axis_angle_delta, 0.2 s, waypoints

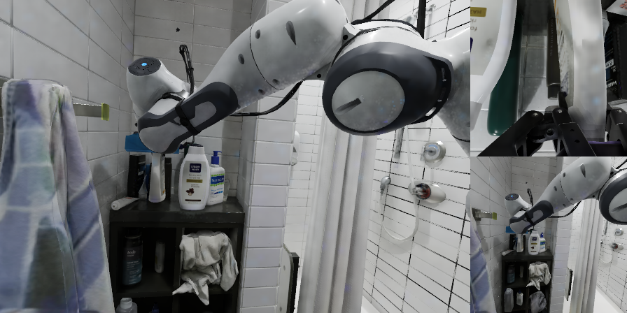R 773 380 194, 75 -25 -61, 31 95 -1, 33. Camera -21 526 269, 87 -48 -9, -48 -87 8

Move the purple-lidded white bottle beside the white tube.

position: 1.3 0.9 -2.0; rotation: 0.56 0.21 0.80 1.4; gripper: 0.0
